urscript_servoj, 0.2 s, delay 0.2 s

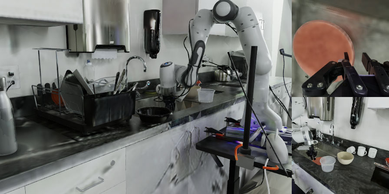R joints 19 21 2 -139 -35 154 39, 440 155 -69, 6 -23 -97, -22 94 -24, 30. Camera -403 1349 353, 65 -74 -20, -75 -66 1
servoj([0.3393, 0.3740, 0.0408, -2.4174, -0.6136, 2.6878, 0.6864])
rq_move(164)

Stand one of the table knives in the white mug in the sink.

servoj([0.3081, 0.1235, 0.1924, -2.4025, -0.2209, 2.4764, 0.4399])
